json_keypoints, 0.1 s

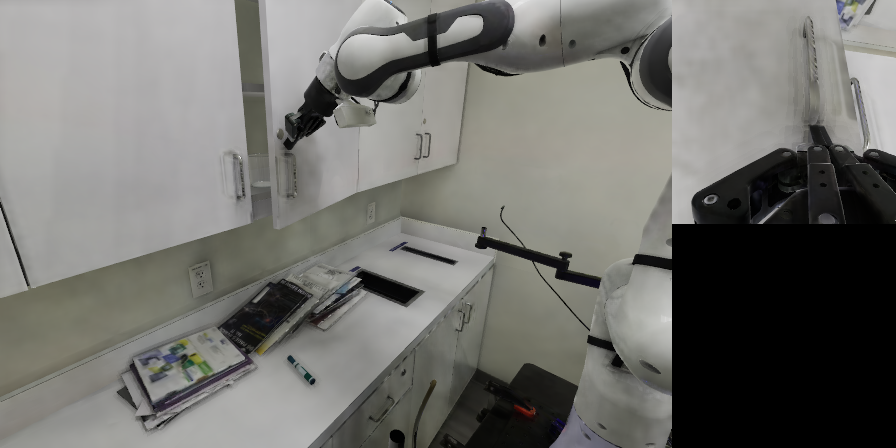R 671 112 682, 67 17 -73, -25 97 1, 0. Camera 28 595 760, 67 -66 -33, -70 -71 0
{"arm": {"points": [591.1, 91.3, 769.1, 673.5, 102.5, 682.0, 668.6, 121.9, 682.2]}}

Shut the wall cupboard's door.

{"arm": {"points": [649.0, 103.7, 775.1, 731.6, 107.5, 687.5, 728.1, 127.5, 687.4]}}
